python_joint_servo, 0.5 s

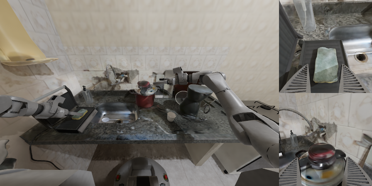R joints -34 -40 -8 -91 27 -44 57, 561 -141 284, 55 77 -31, 81 -59 -2, 119. L joints 100 63 -45 -108 -54 68 -21, 351 535 85, 63 -8 -77, -11 -99 1, 83. Base. Camera -113 27 548, 87 0 -50, 0 -100 0
right.servo_j([-0.589, -0.697, -0.135, -1.591, 0.477, -0.770, 0.992])
right.gripper.move(0.119)
left.servo_j([1.741, 1.098, -0.793, -1.888, -0.947, 1.183, -0.365])
left.gripper.move(0.083)
base.move(0.000, 0.000, 0.000)

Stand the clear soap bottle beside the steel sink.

right.gripper.move(0.120)
left.servo_j([1.449, 0.913, -0.592, -2.012, -1.256, 1.174, 0.379])
left.gripper.move(0.098)
base.move(0.000, 0.000, -0.001)
